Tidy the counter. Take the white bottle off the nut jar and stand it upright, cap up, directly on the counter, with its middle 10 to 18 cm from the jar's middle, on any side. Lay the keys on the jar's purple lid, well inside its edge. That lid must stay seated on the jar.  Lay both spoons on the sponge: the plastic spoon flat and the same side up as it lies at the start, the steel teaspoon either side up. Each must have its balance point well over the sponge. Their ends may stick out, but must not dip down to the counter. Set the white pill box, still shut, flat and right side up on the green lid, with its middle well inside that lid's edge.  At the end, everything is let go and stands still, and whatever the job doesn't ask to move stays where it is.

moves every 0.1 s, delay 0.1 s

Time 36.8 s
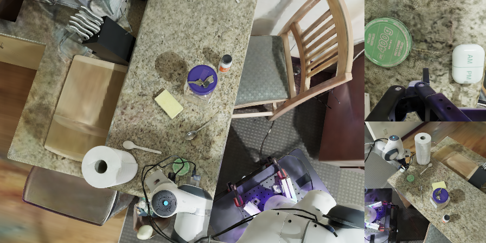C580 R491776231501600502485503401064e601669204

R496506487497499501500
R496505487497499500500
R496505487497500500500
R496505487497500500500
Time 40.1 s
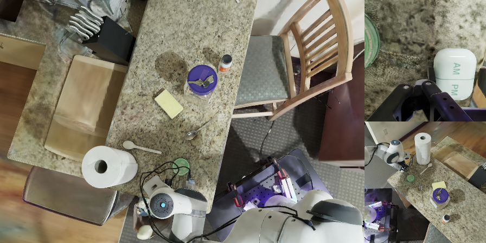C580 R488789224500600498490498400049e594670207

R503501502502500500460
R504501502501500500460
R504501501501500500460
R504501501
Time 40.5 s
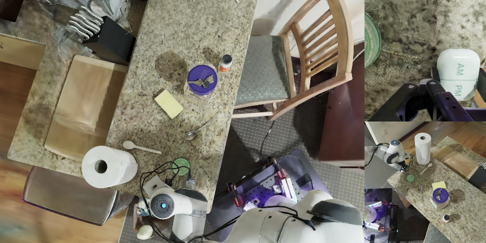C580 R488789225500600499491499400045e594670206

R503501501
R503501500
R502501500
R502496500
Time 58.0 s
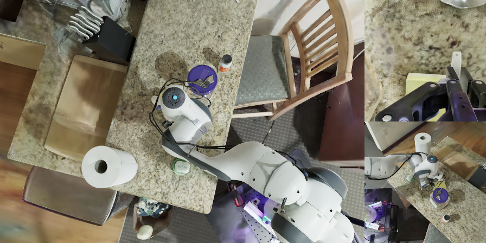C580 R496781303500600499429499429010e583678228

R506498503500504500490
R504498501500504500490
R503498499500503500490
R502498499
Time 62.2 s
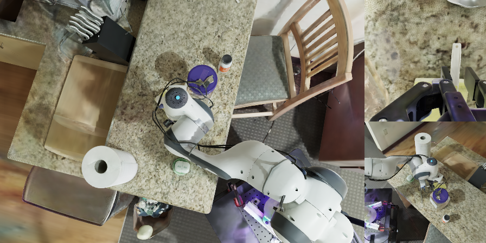C580 R497784305499600500426500432022e583679229

R517484492497517498500
R518486490496523498500
R519488489496526498500
R518491487495527498500
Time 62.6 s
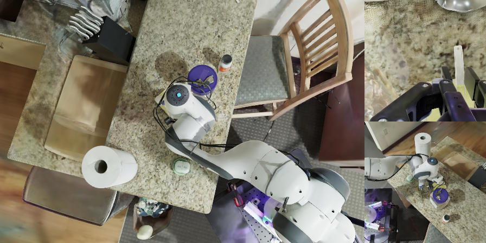C580 R501781305501600499416500446022e584678228

R517492486494528499500
R517493485493528500500
R517493484493528500500
R517494483493528501500
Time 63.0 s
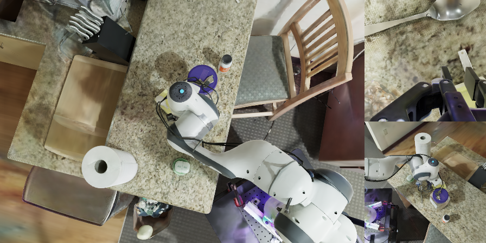C580 R504779304503600495404502471022e585677228

R517494482493529501500
R518495481493529502500
R518495480493529502500
R518494480493528503500
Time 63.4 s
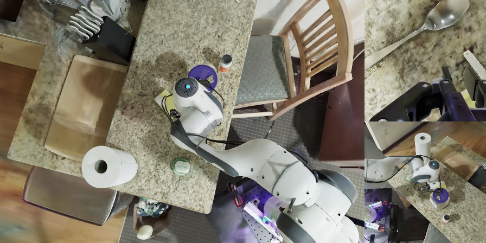C580 R508779304502600491400502499022e587676227

R518494480492528503500
R518494480492529504505
R519495481493529504505
R519495481493529504505
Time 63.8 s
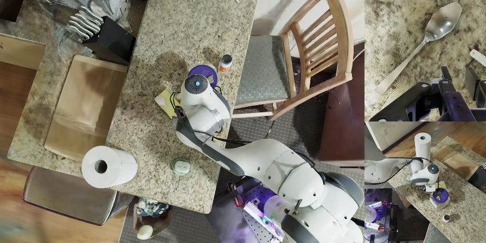C580 R512778302497599486404501527025e590675226

R518495482494529505500
R517496483495529506500
R517496483495529506500
R517497483495529507500
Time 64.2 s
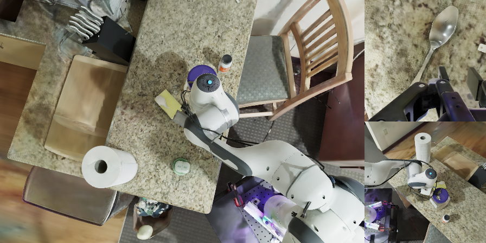C580 R516778300492598483415502553028e594673224

R516496483496528507500
R513497485497522506500
R513497485497517505500
R512497485498514505500
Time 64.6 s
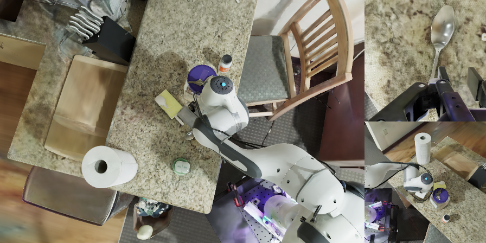C580 R519777299485598484429501571028e598671221

R512497486498514505500
R513497487498514505500
R511497487498511505500
R509497488498507505500
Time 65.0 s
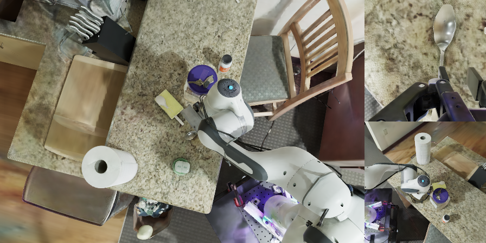C580 R521777298482597485439501579028e602670219

R506498489499504504500
R504498490499503504500
R503499491499502504500
R503499491499502504500
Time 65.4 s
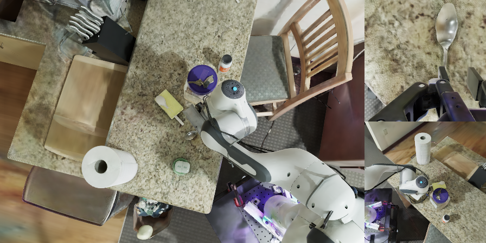C580 R523777297480597485443501582028e604669217

R503499493499501503500
R503498495
R501498497
hold
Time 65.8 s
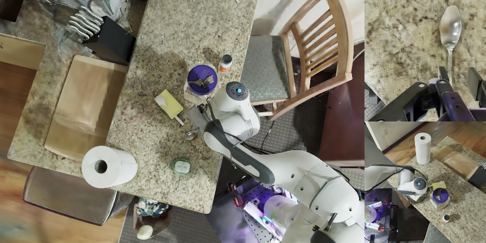C580 R524776295477596484445501583028e605669216

hold
R499502501
R499502502
R499502502
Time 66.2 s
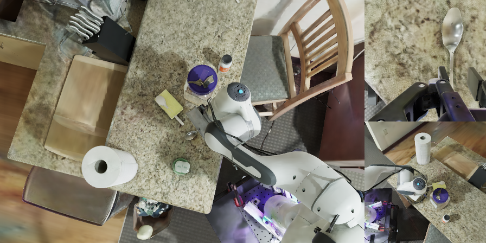C580 R524776294477596484444500583028e606669215

R499502502
R499502502
R499502502
R499501502
R499501502
hold
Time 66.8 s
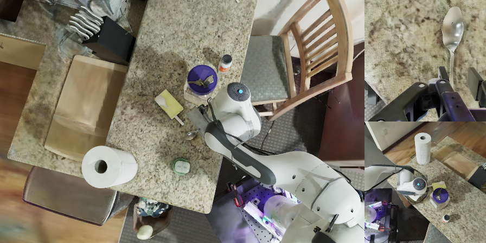C580 R524776294477596484444500583028e606669215

R499499502
R499499501
R499499501
R499499501
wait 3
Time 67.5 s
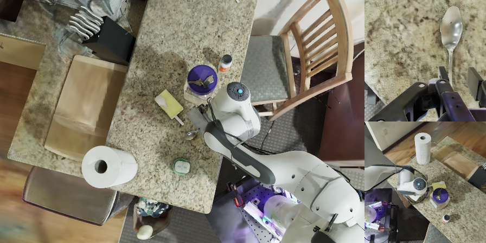C580 R523776295477596484444500583028e605669216

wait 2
R500510500
R500520500500499500500
R500527500
R500530500
R501527499
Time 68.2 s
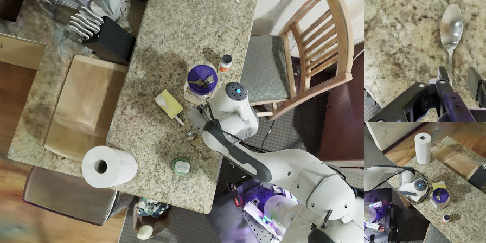C580 R523779295477596484443500582028e604669217

R502521498
R502514498
R502510498
R502506497
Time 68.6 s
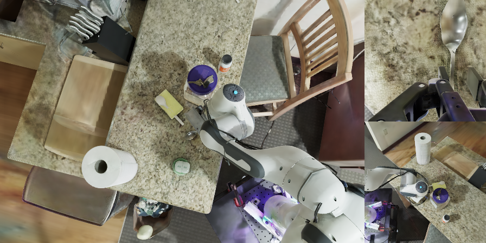C580 R523787296477596483443501582028e601670220

R502504497
R503503496
R503503496
R503503496501500500472
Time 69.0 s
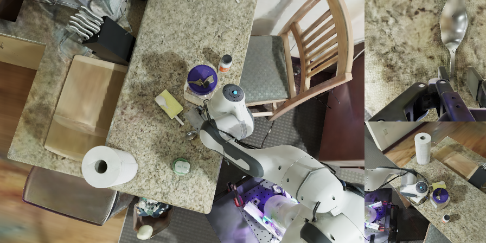C580 R523788296477596483443501582028e600671220

R503502496501500500472
R502502497501500500474
R502500497501500500484
R501498498501500500492
